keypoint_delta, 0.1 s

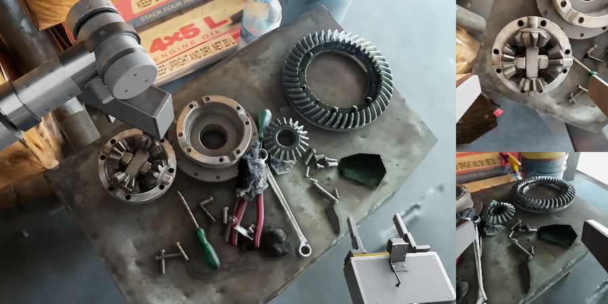R 311 759 142, -8 37 93, 100 3 7, 80. L -124 709 297, 0 100 0, 90 0 -44, 79. Camera 938, 6 94 34, 100 -6 0

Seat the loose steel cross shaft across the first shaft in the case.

done
